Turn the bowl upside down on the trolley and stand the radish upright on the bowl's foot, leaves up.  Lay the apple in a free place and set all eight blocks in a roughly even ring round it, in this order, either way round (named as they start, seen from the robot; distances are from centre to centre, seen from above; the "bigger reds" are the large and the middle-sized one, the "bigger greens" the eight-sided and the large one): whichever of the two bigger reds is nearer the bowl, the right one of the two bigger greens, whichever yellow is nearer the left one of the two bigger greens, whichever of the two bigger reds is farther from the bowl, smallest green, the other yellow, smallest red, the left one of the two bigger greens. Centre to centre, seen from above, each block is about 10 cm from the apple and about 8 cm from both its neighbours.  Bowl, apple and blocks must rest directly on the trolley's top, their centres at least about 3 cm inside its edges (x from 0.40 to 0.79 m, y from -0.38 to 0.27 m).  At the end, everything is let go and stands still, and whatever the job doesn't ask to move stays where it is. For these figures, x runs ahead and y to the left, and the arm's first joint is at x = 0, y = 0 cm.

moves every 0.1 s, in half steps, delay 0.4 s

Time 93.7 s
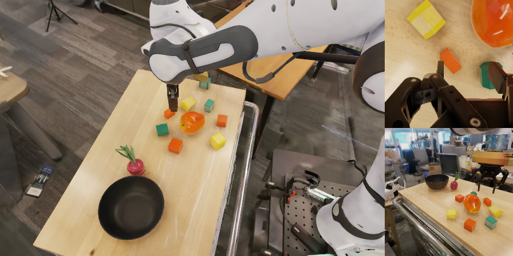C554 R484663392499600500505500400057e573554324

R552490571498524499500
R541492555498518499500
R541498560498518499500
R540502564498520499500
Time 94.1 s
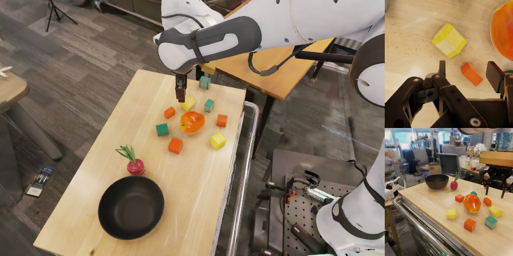C554 R491663401500600501495501400055e575554326

R545506575498524499500
R535506559499518497500
R533510558499518497500
R528510554499516497500
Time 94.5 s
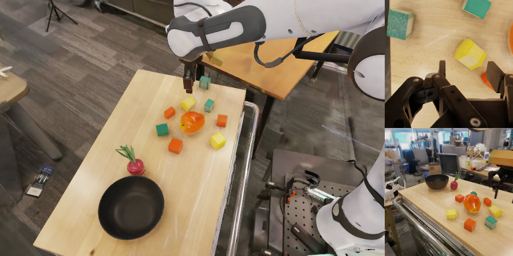C554 R499661411499600500484500401055e576554329

R527512553500516500500
R527510552500516500500
R524510545498514499500
R518510539501512498500
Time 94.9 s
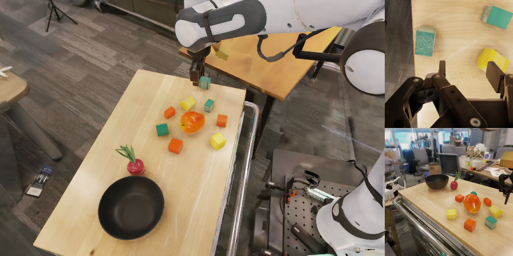C554 R504662420499600500475500403055e576556332

R512510532501508498500
R510512526499508497500
R509512524498508499500
R510512526500508500500
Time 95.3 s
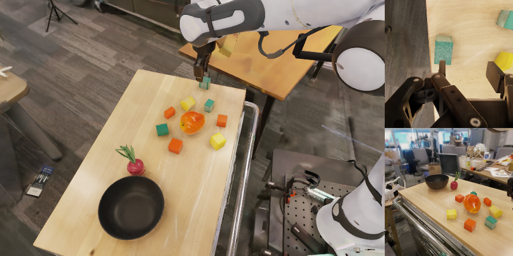C554 R509663426499600500468500405055e575557334

R513510525500506500500
R511508525
R506506520
R503504517
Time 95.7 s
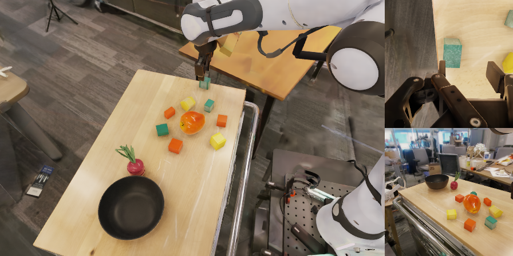C554 R510665428500600500466500406055e574558335

R501504513
R501504513
R501502512
R500502509
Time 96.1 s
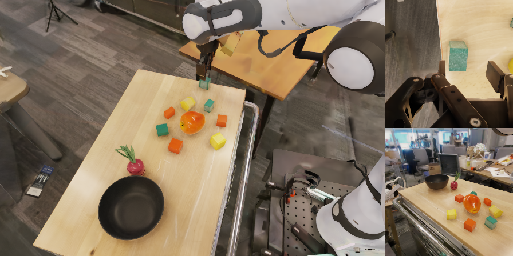C554 R511665429500600500464500407055e574558336

R500502504
hold
hold
hold
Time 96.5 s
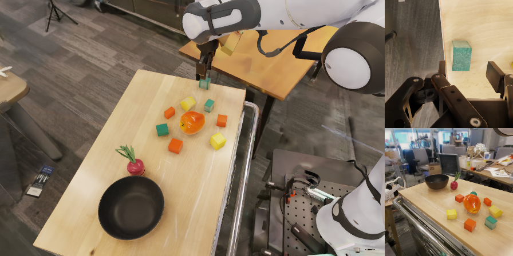C554 R511666431500600500463500407055e574559337

hold
R499518497
R500538496
R499554497
R501564498
R502558496
R503546497
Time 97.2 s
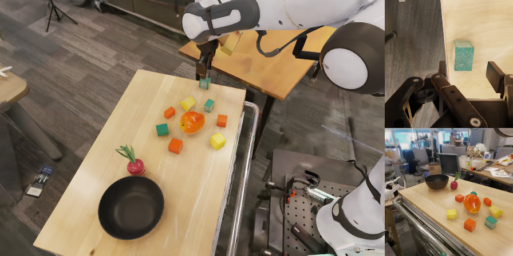C554 R511667431500600500463500407055e573560337

R504534495
R502528495
R502518495499498502478
R502512495499498502478
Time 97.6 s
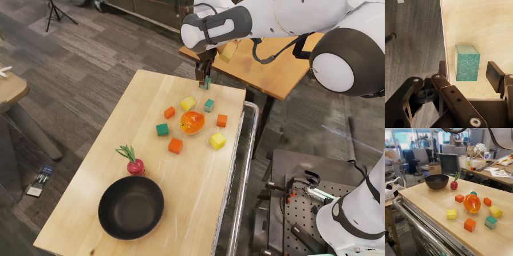C554 R511675431501600500462500407055e570562339

R502508495501498503464
R501506494501498503474
R501506494501498503468
R503508493499498502473
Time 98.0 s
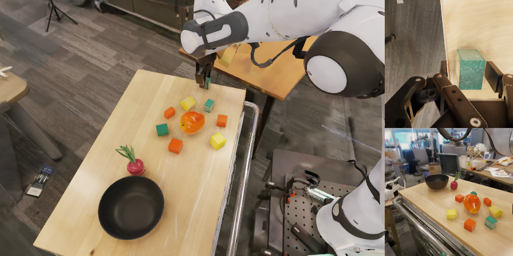C554 R511679431501600500462500407047e569564340

R503500493499498502473
R503492493499498502473
R503464493
R503436493
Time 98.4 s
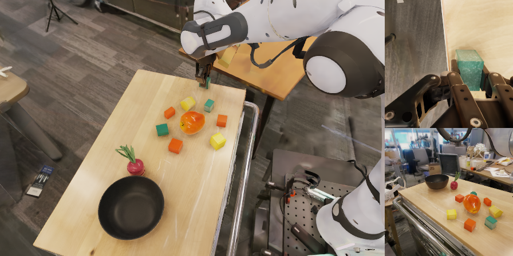C554 R511679432501600500462500407027e569564340

R503436493
R509448491
R513468490
R516482489
R517490490
R516490489
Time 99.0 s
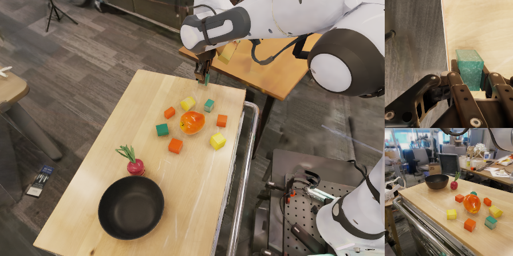C554 R509673432498600501462500407027e570562339

R514490493
R513490495
R511492496
R506498496
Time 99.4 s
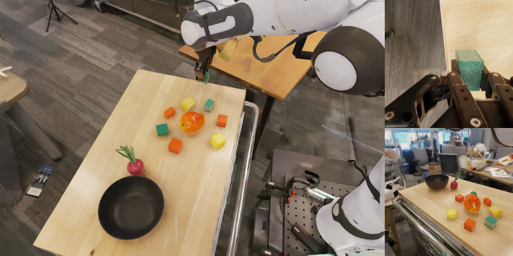C554 R509672431498600500462499407027e571561339

R503500497
R502504496
hold
hold
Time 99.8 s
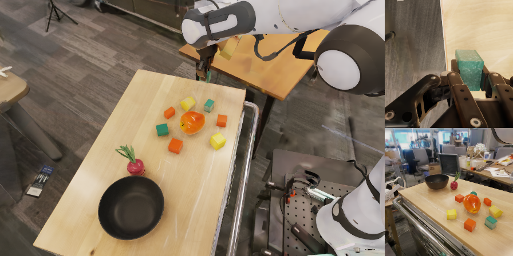C554 R511671431500600500463500407027e572561338

hold
R497498503
R497498503
R497500503
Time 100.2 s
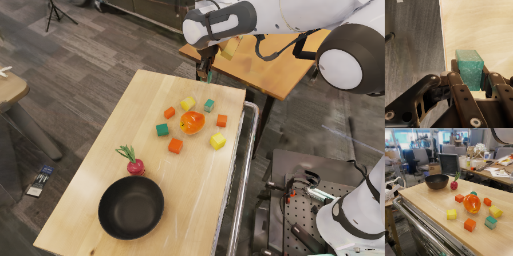C554 R512671431500600499463499407027e572560338

R497500503
hold
R494468484
R493438466502504501490
R492428439
R496432415498506499490
R503444400496506498490
R509466421
R510478419
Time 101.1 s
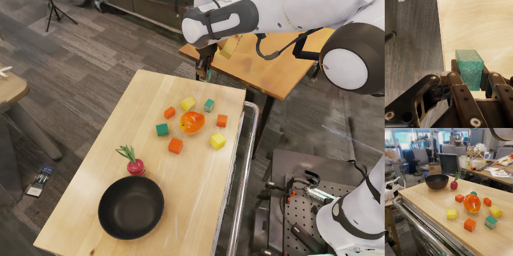C554 R510667429500600501462501407027e574559336

R511484417496504498490
R507484407498506499490
R506486424
R503488420
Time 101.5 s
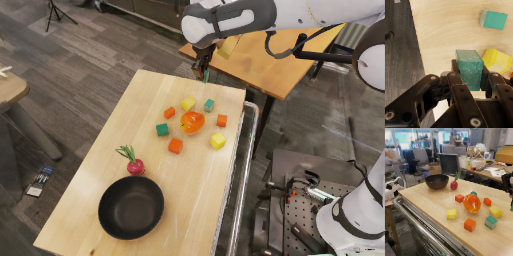C554 R508658416499600501460501408027e580552329

R502492418499504502490
R499494410
R498496427
R497498424501504503490
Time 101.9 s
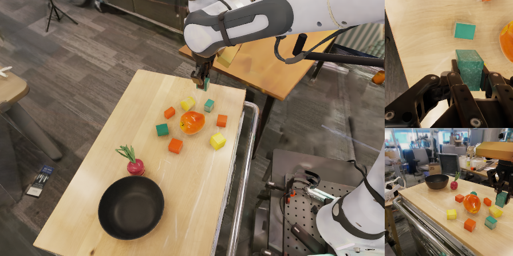C554 R507656404501600500458501409027e586548324

R498500420
R496504411501506503490
R497502429
R498506427
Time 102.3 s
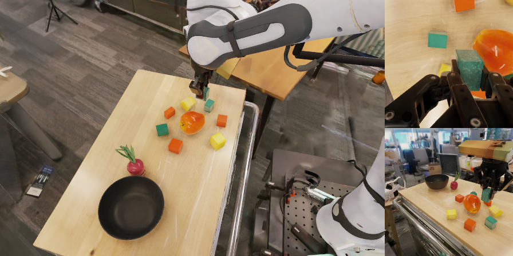C554 R507655394501600500457500410027e591546321

R498510425499504502490
R496514415500506500490
R497512433
R497520433
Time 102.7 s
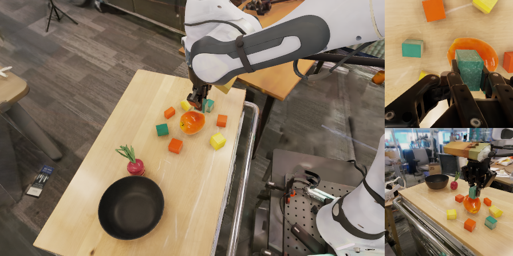C554 R505656381500600500455500411027e596544317

R496528430501506503490
R497536424501506503490
R498528440
R499540453
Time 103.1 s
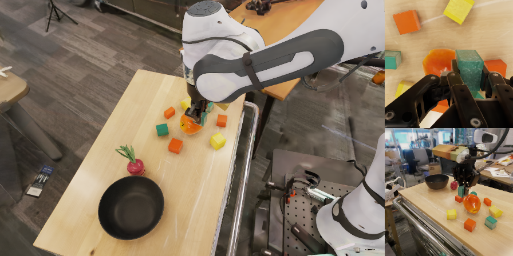C554 R504658369501600500453500412027e598543315

R500546470500504500490
R500554476
R497548481
R493548490
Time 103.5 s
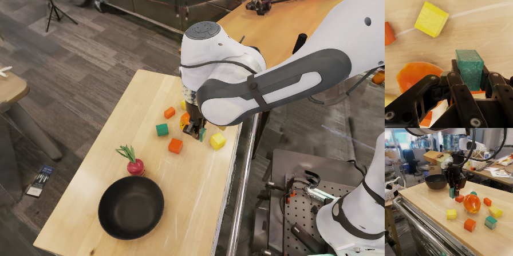C554 R503663359500600500452500413027e599543313

R492544499
R492542503
R492538503
R490530502
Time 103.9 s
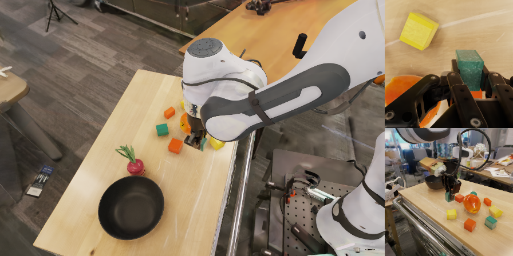C554 R504669355500600501451501413027e598543313

R490526502
R490526502
R491528500
R491530500
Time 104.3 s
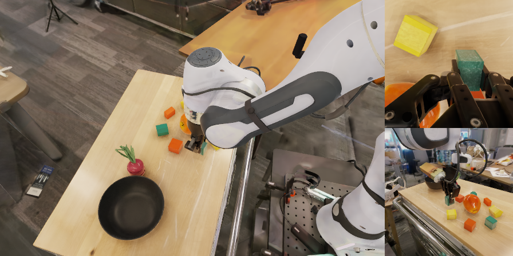C554 R505673355501600501451501413027e596544314

R489526500
R489520500
R489514500
R489512500
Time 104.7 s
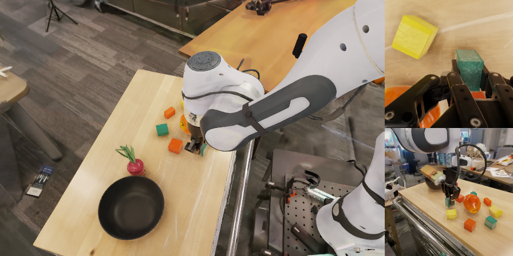C554 R505676355501600502451502413027e594544314

R489510500
R489510500
R490506502
R492502503
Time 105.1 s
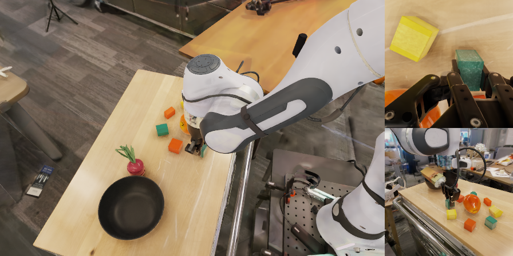C554 R505677355501600502451502413027e593544314

R495500506
R498498505
R500498504
hold
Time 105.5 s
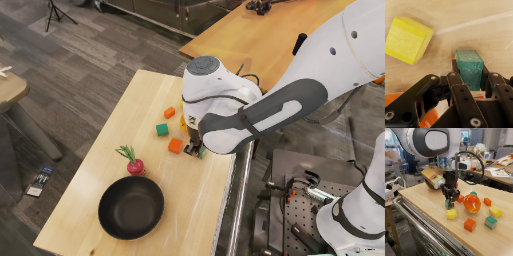C554 R504679355500600500449501414027e591545314

hold
hold
R503498497
R503498497
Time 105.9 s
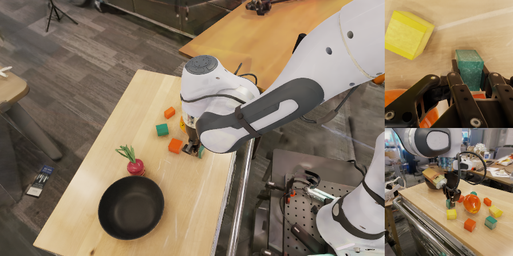C554 R503679355500600500450500413027e591545314

R503498497
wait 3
R503498499500502500523
R503498499500502500523
R503470499500502500523
R501444498500502500515
R497418492506506507505
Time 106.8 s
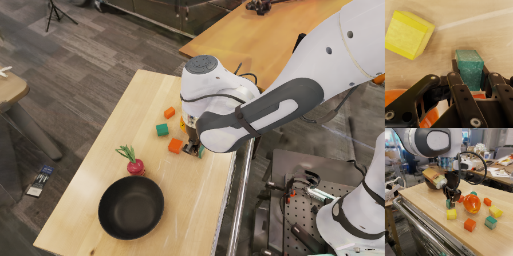C554 R503679355500600500450500413027e591545314

R493404486514512513500
R489414466522520521500
R487430446526526525500
R482454428528530530500
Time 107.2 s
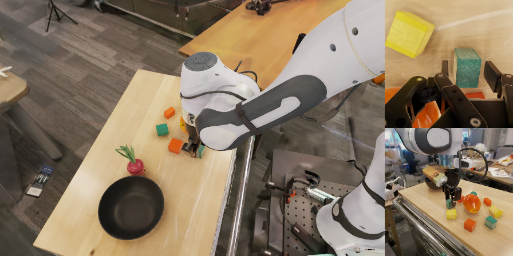C554 R502674355500600499450499413050e594544314

R479468420528530535500
R476478417528530536500
R475482419526530540500
R472486420525528542500
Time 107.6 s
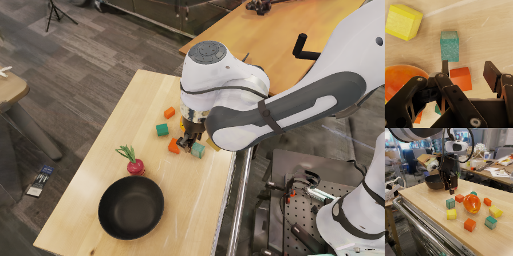C554 R498662350490599511441503419049e603542310

R470488419523528543500
R469490418520526544500
R470492421518524543500
R478494442511518534500
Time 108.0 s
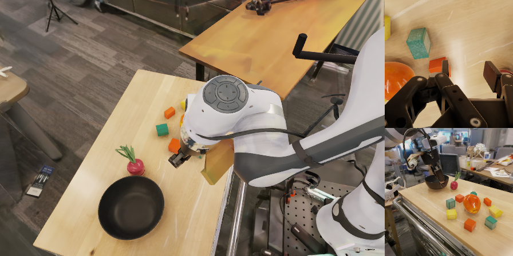C554 R493659339478594525431503428049e608541306

R480498447509514530500
R480498456508512527500
R477498457508512527500
R478498462505510522500
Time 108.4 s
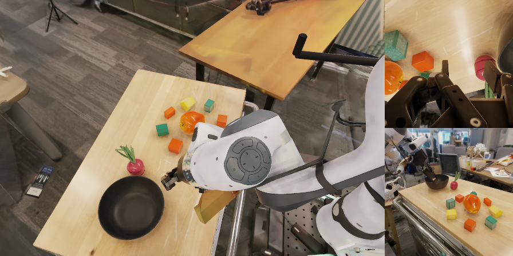C554 R488657327465585540422497438049e609542301

R476502465504508519500
R478506471503506517500
R477510472502504514500
R478512475501502512500
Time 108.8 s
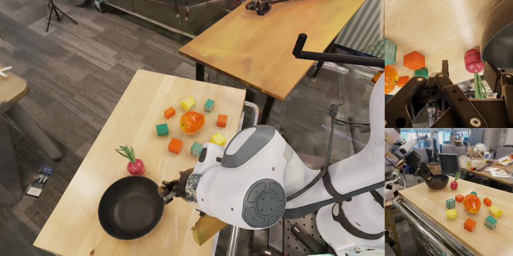C554 R485656320457577548418489444049e608542299

R478512475501502512500
R478514475501502512500
R482514477500502511500
R485514480499500508500
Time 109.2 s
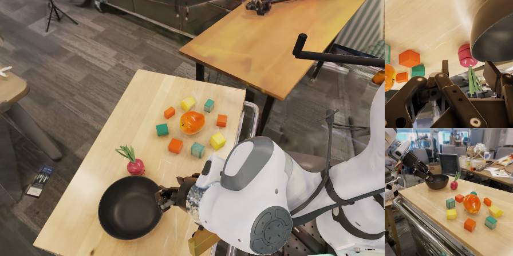C554 R484656317454573551417486446049e607542298

R488512484
R490510487
R490510487
R492510488
